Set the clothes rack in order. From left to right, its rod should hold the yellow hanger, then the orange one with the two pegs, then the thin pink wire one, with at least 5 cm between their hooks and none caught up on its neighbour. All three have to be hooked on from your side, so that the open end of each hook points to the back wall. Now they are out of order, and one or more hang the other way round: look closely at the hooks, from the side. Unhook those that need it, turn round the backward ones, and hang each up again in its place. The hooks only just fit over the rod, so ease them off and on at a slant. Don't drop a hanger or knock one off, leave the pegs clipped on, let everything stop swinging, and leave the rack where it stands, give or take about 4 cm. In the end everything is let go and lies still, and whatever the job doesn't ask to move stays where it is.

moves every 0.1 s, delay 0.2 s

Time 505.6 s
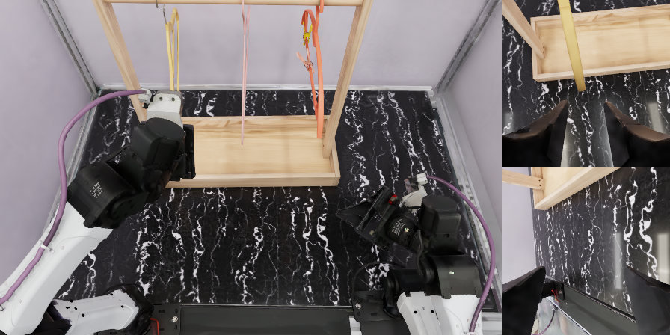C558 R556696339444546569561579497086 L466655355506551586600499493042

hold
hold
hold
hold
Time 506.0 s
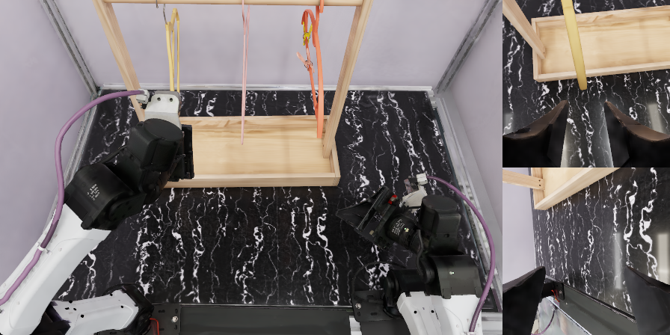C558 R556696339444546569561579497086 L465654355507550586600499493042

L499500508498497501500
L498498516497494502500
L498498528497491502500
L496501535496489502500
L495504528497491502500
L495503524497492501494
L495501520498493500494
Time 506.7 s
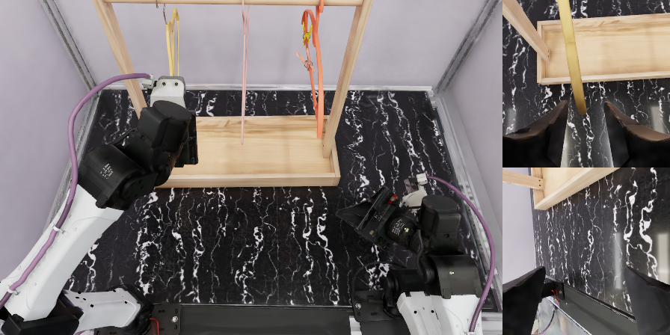C558 R556696339444546569561579497086 L466654364499553585600502501042

L494499521499493500500
L495502520499494500500
L496504514498495500500
L497502512499496500493
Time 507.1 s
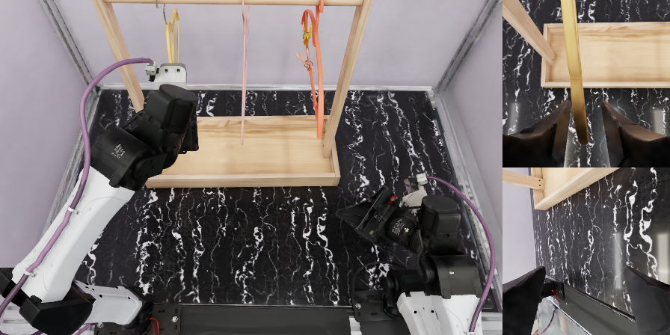C558 R556696339444546569561579497086 L465653369494554584600503505036

L497500512500496499493
L496501512499496499495
L496501514499495500500
L497501515499495500500
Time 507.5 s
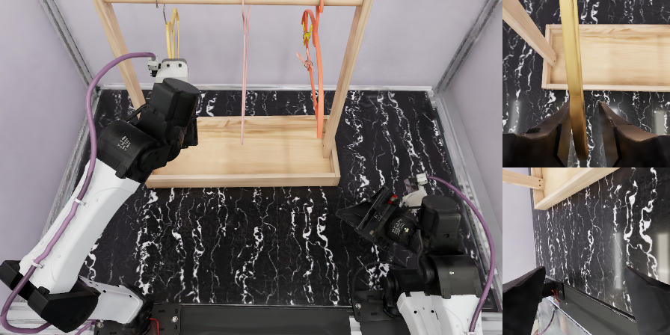C558 R556696339444546569561579497086 L464654371492554584600503507030

L497503511499496500500
L496504507499497500500
L495503505499497499500
L496503504
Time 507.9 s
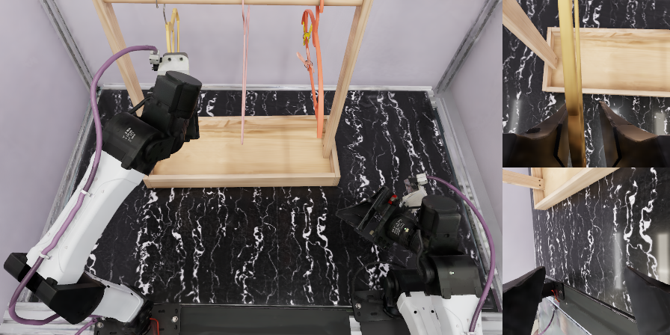C558 R556696339444546569561579497086 L465653374491554583600504509030

L496502504
L497502504
L498502503
L500502502
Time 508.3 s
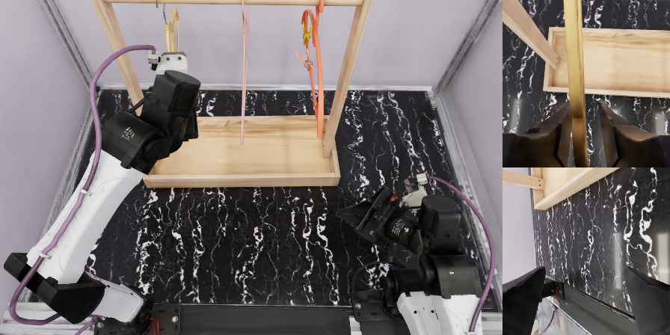C558 R556696339444546569561579497086 L464653375490554583599503510030

L501502501
hold
hold
L500500500500500500470
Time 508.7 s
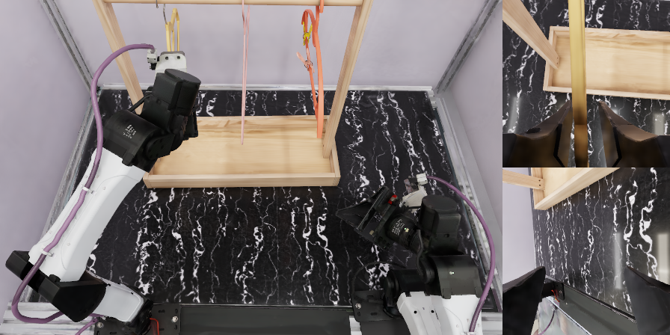C558 R556696339444546569561579497086 L464654375489555583599503511030

L500500500500500500470
L500500500500500500482
L501501499500501501495
L501500500500501501495
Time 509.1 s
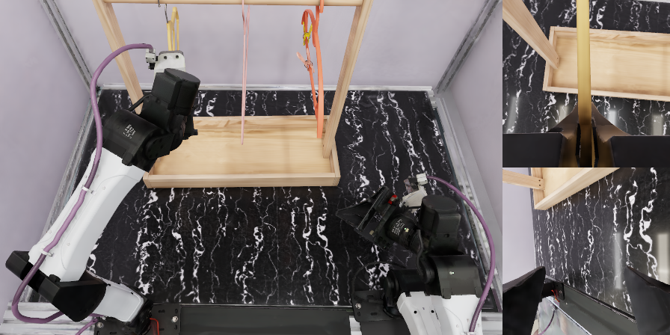C558 R556696339444546569561579497086 L463654375488555583599503512005

L501500500500501500495
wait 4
L502498501
L502496501501501500495
L503494502
L503493502502501499495
L502493502
L502495501
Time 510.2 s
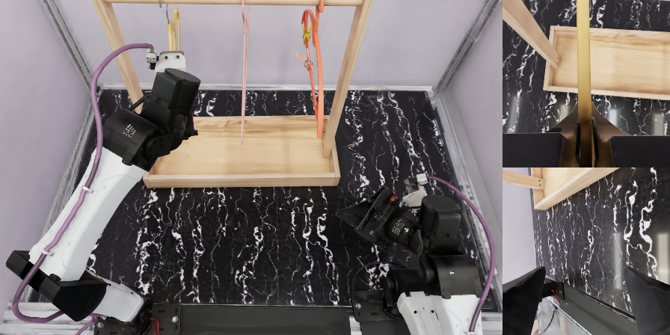C558 R556696339444546569561579497086 L464653375489555583599503512005

L501495501
L501494501
L501494501
L501495501
L501496500
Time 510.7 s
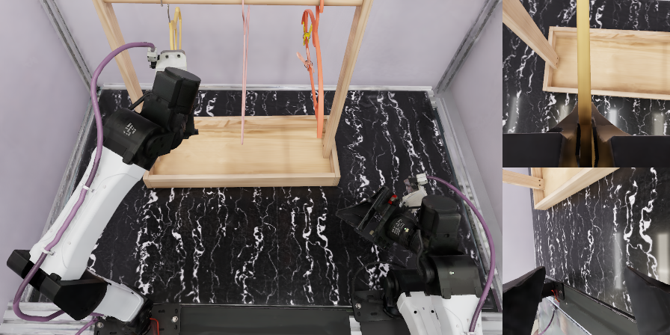C558 R556696339444546569561579497086 L464653375489555583599503511005

L501498500
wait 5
L501495503502499499495
L501492506503499499495
L502490510503499498495
L503490514503498499495
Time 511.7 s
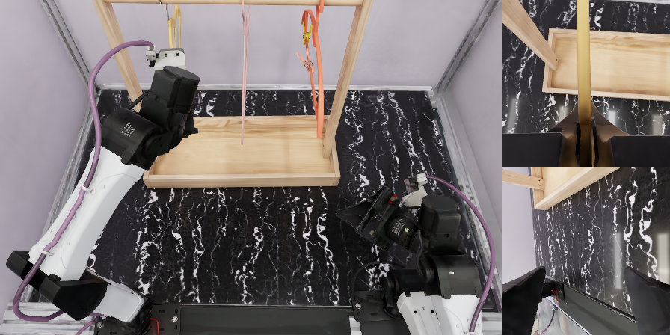C558 R556696339444546569561579497086 L464651376490553584599501511006

L503491516503498499495
L502491517502497499495
L499492516502497499495
L498492517502496499495
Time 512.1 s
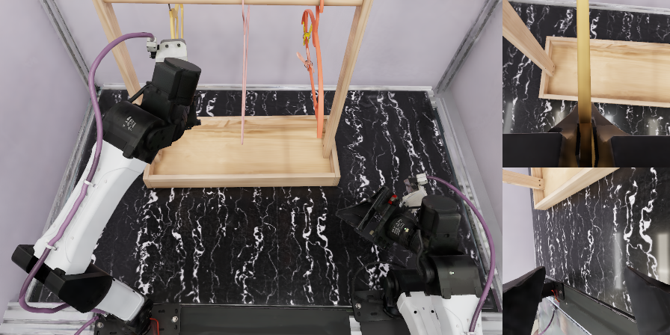C558 R556696339444546569561579497086 L466648379491551585599499511006

L495497515501496500495
L495498514501496500495
L495499512500497500495
L494500510500497500495
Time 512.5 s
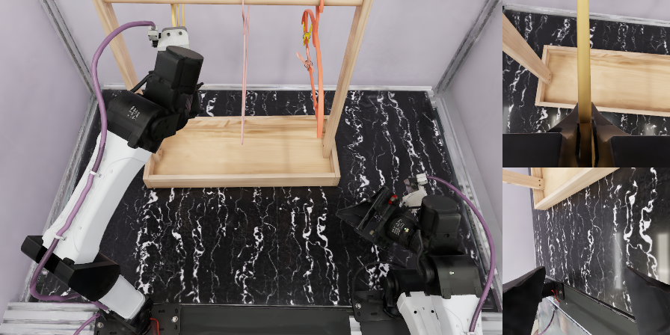C558 R556696339444546569561579497086 L467645384490549587599498512006

L494499510500497500495
L495501509500497500495
L495501511500497500495
L495502509
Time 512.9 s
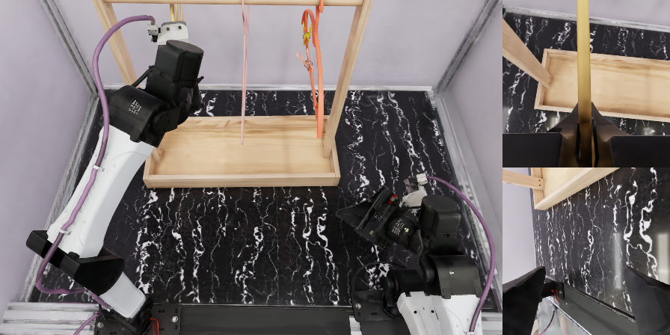C558 R556696339444546569561579497086 L467644386490548587599497514006

L495502508
L495502505
L495503503
L494504502
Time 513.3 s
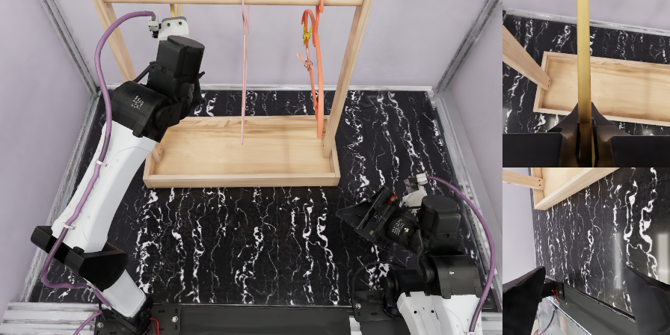C558 R556696339444546569561579497086 L467644388489548587599496514006

L494503502
L495504502
L497504501
L499503501
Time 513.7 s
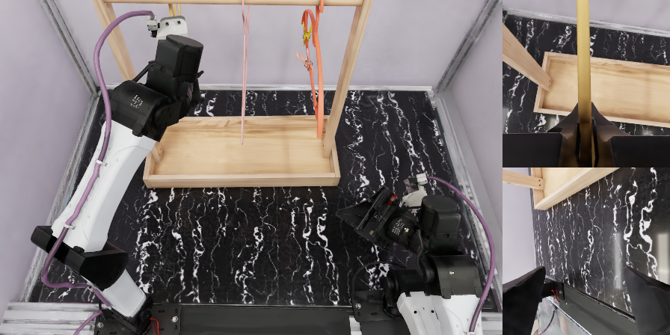C558 R556696339444546569561579497086 L466644388488548587599496516006

L500503501
L500503500
L500503500
hold
hold
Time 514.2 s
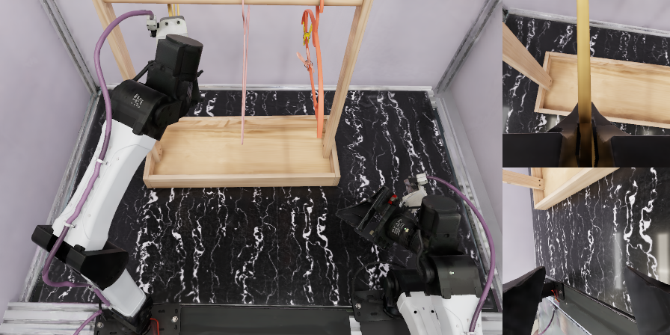C558 R556696339444546569561579497086 L466644389488548587599497516005

hold
hold
hold
hold
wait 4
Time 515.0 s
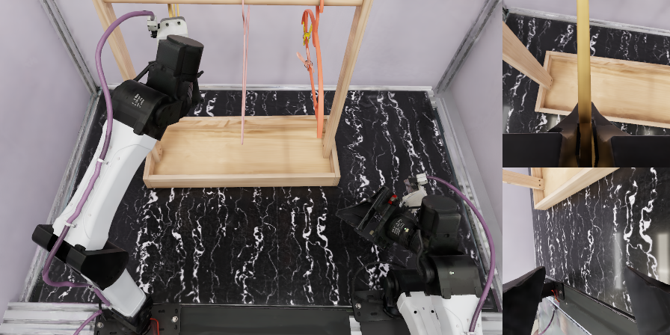C558 R556696339444546569561579497086 L466645389487549586599497516006

hold
R499503497502494495500 L502500510503501499495
R499506494505487490500 L503501522506501497495
R499508493507481486500 L503511527507501496495
R499508492508477484500 L503516528509501496495
R499504493510477485493 L505524519507502496495
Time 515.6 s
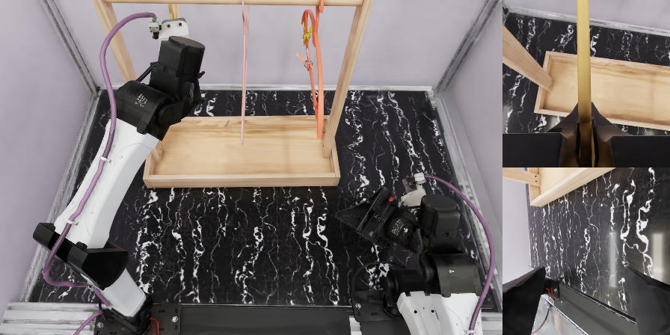C558 R556698338443549566566575502086 L465648392486548587598497518006

R498498493511477486493 L506523510508503496495
R498492494512480489495 L506510504509503495495
R498489496513480491500 L507507496508505495495
R499490497513480492500 L509507490506507496495
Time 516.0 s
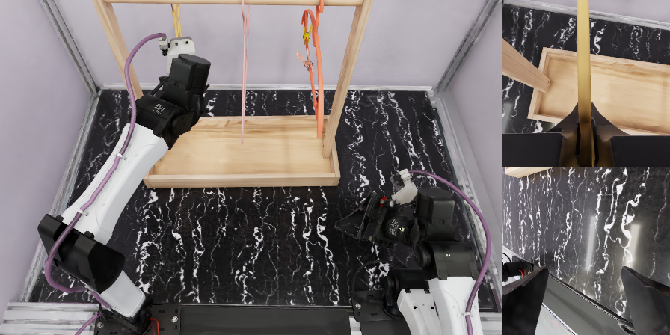C558 R557702337438555556574565517080 L465665395484550585598499519005

R499490498512481493500 L511511486504508497495
R499489498513479493493 L510510481501516499495
R498488499515476494493 L510505478500523500495
R498487500517475494492 L509500477500526500495
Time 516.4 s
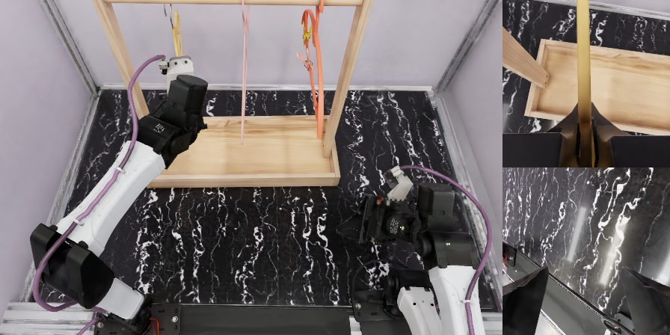C558 R558703337435557550575558532078 L464673391486551585599499516006

R498486502519473495500 L506495478501526499495
R497484503521473497494 L505495480502528499495
R497482505522473498495 L506499478501531500495
R497480507524474500495 L505503474501534500495
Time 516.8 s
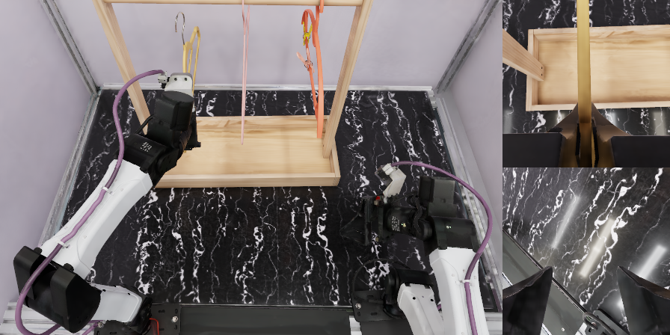C558 R558703338429556542570548553069 L463675383503553584600500496006

R497479509525474501500 L505503470502536500495
R497477512527476503500 L505503470503534500495
R497476513528477505500 L507502471504533499495
R497474515530480506500 L509505468505534499495
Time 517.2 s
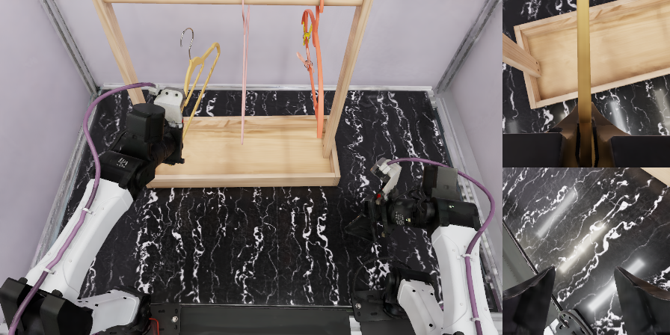C558 R560701342422552535557536574065 L459679375522556580596501473006

R498472517531482507500 L509510464505536499495
R499470520532484508500 L508513458506537499495
R500469521532486508500 L510513455507538498495
R498472516525490508500 L513509464506532498495
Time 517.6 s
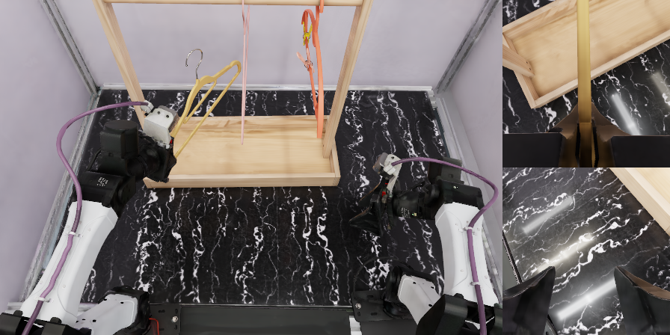C558 R561699347415542532543519588065 L456683367540554574587502451006

R499473515524493508500 L514511462506532497495
R501472517524494508500 L514514460506533496495
R502474516520496508500 L512514463505528495495
R503477515514498508500 L514514460505529494495
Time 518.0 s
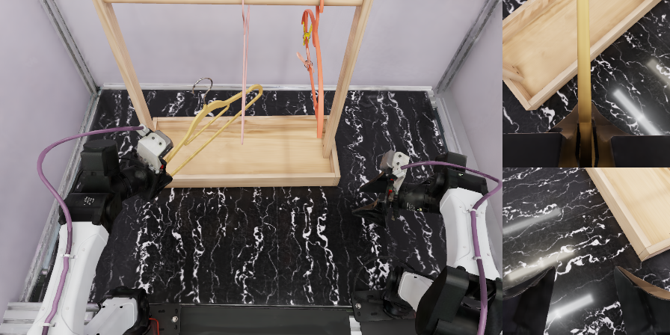C558 R563696353412533533536501593065 L455688358556551566574506433006

R503480512510500507500 L517513458506532493495
R502480509507501507500 L519515461504533492495
R500481506505501506500 L522515465502532491495
R498482503504500506500 L532510476498533491495
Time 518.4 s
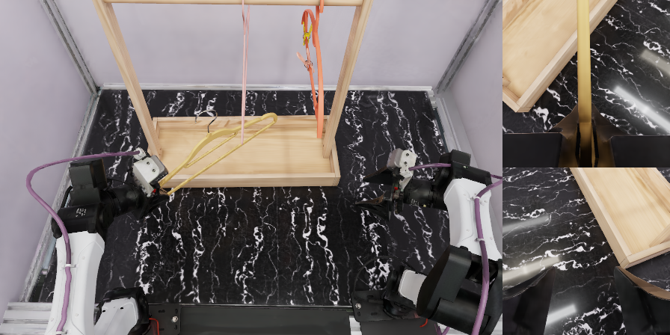C558 R565695357411528535535493594065 L453694349567549556560509420006

R497482502504500506500 L537506484496532490495
R497482502503500506500 L541498492495529491495
R497483501503500506500 L541487498497525491495
R497485500502500505500 L537480501499520491495
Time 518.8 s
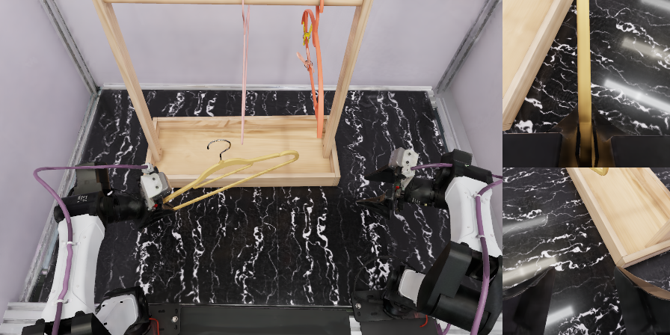C558 R565694358410527536535492593065 L459703346579552532537502407006

R497490499501500504500 L531479501498516491495
R498495499 L527483500496513491495
R499498499 L524484498496511491495
L522484496496510491495
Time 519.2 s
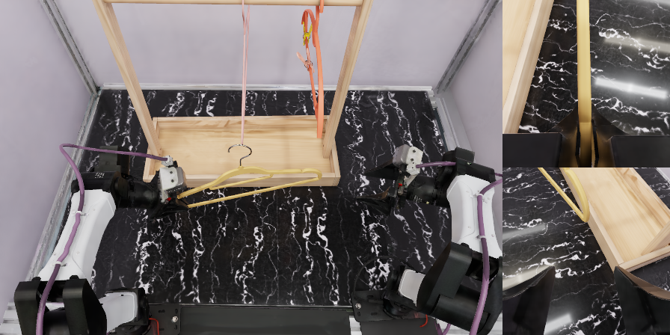C558 R564691358409522536535491593065 L466701349583553520523501403006

L521483496496509491495
L521483496496509492495
L521484496496509492495
L519484495496508492495
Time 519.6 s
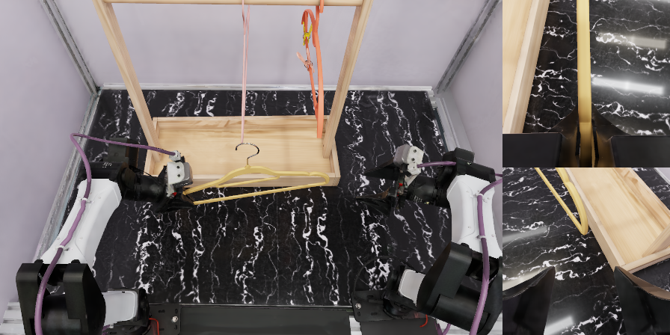C558 R564690358409521536535492593065 L469701350584553515518500402006

L515486493496506492495
L513486492496505492495
L512486491497505492495
L512486491497505492495
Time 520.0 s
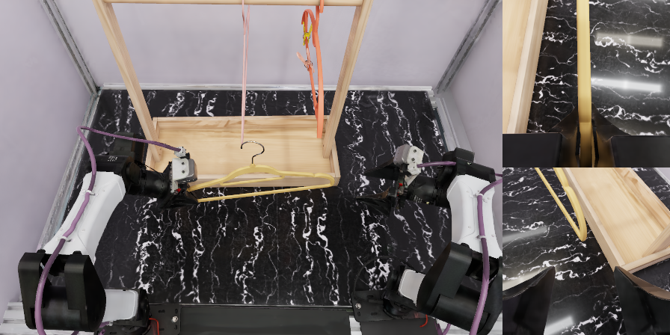C558 R564690358409521536535492593065 L470701351584553512515500401006

L512486491497505492495
L512487492497504492495
L510490493497503492495
L508493495498502493495
